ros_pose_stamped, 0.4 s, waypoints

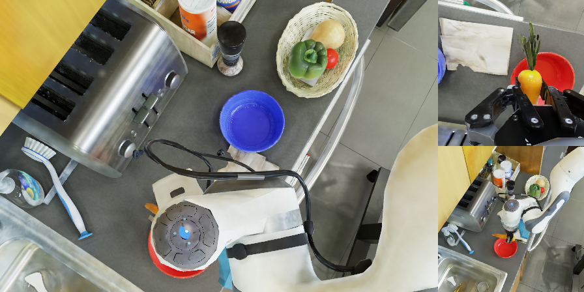R 557 237 95, 3 -3 -100, 0 100 -3, 34. Camera 518 231 843, 8 -20 -98, -93 -38 0
pose: {position: {x: 0.5574, y: 0.2375, z: 0.0947}, orientation: {x: 0.001, y: 1.000, z: -0.015, w: 0.014}}
gripper: {position: 0.0343}

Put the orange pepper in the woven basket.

pose: {position: {x: 0.5194, y: 0.1352, z: 0.1640}, orientation: {x: 0.017, y: 0.999, z: -0.046, w: 0.014}}
gripper: {position: 0.0007}
